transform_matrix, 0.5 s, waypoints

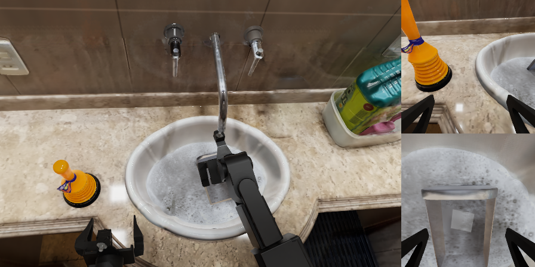R 724 -50 0, 32 4 -95, 22 -97 3, 99. L 569 237 77, 94 4 -34, 3 -100 -3, 95. Base. Camera 429 108 794, 46 -12 -88, -6 -99 10
right matrix: 0.922 0.222 0.319 0.724 0.220 -0.975 0.043 -0.050 0.320 0.031 -0.947 0.000; gripper: 0.099
left matrix: 0.340 0.035 0.940 0.569 -0.018 -0.999 0.044 0.237 0.940 -0.031 -0.339 0.077; gripper: 0.095
base: 0.000 0.000 0.000

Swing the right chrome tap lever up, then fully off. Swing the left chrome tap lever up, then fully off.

right matrix: 0.747 0.193 0.636 0.722 0.159 -0.981 0.110 -0.127 0.645 0.019 -0.764 0.098; gripper: 0.074
left matrix: 0.214 0.037 0.976 0.637 0.015 -0.999 0.034 0.157 0.977 0.008 -0.215 0.173; gripper: 0.072
base: 0.000 0.000 -0.001
